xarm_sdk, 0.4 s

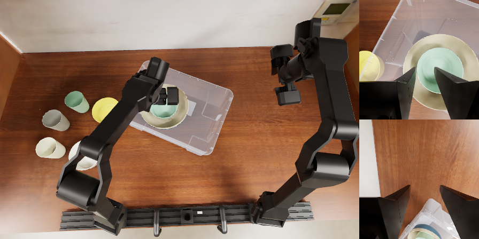R 424 -313 215, 29 -5 -96, -96 -8 -28, 50. L 410 120 147, 43 8 -90, 3 -100 -7, 31. Camera 66 28 794, 36 -1 -93, -3 -100 0
right.set_servo_cartesian([424.1, -313.0, 214.6, -163.7, -4.1, -86.4])
right.set_gripper_position(490)
left.set_servo_cartesian([410.1, 120.4, 146.6, -175.5, -25.7, -0.3])
left.set_gripper_position(307)

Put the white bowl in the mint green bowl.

right.set_servo_cartesian([424.1, -313.0, 214.8, -163.6, -4.2, -86.4])
right.set_gripper_position(488)
left.set_servo_cartesian([373.3, 220.7, 169.6, -170.3, -26.1, 6.1])
left.set_gripper_position(317)
